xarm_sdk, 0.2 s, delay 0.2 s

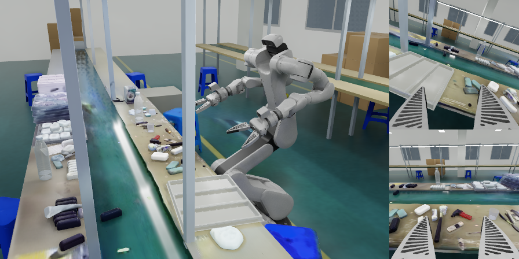R 215 -266 198, 94 -2 -35, -2 -100 0, 119. L 207 260 183, 92 0 -39, 13 -94 31, 119. Base. Camera 1005 1637 812, -36 -87 -34, -92 39 0
right.set_servo_cartesian([215.3, -265.6, 198.1, -179.9, -69.3, -1.1])
right.set_gripper_position(841)
left.set_servo_cartesian([206.9, 260.4, 182.9, 141.3, -60.4, 42.5])
left.set_gripper_position(843)
base.move(0.0, 0.0, 0.0)

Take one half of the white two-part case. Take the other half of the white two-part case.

right.set_servo_cartesian([215.3, -265.7, 198.2, -180.0, -69.3, -1.0])
left.set_servo_cartesian([207.0, 260.2, 183.1, 141.3, -60.5, 42.5])
left.set_gripper_position(841)
base.move(19.1, -3.5, 0.0)
